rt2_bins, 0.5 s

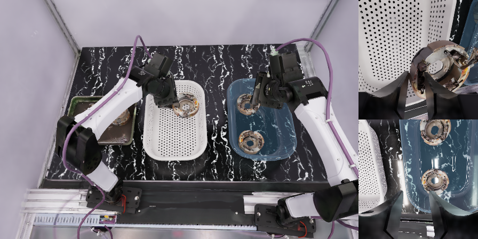R 317 -169 256, 56 18 -81, 4 -98 -19, 41. L 319 117 184, 41 -26 -88, 18 -92 36, 26. Camera -161 -2 973, 47 10 -88, 13 -99 -4

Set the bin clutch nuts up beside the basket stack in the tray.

0 119 98 99 111 140 138 132 122 163 127 130 129 138 255
